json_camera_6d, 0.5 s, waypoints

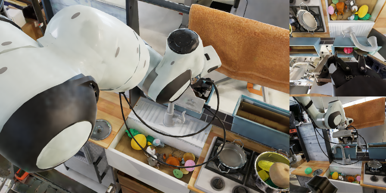R 154 -21 919, 20 29 93, -89 -33 30, 68. Camera 921, 0 -64 -77
{"arm": {"position": [0.154, -0.021, 0.919], "rotation": [-0.398, 0.897, -0.192, -0.894, -0.332, 0.299], "gripper": 0.068}}

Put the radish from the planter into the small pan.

{"arm": {"position": [0.132, -0.049, 0.951], "rotation": [-0.398, 0.897, -0.192, -0.894, -0.333, 0.301], "gripper": 0.068}}
